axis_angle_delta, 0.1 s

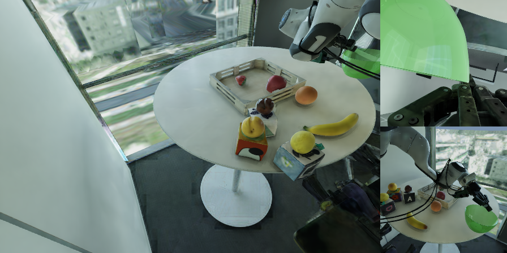R 599 -393 116, -38 -82 -43, 92 -28 -27, 3. Camera 156 509 496, 68 -22 -70, -41 -91 -12

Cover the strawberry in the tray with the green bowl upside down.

position: 1.0 4.3 3.0; rotation: 0.25 0.85 0.47 24.1; gripper: 0.0
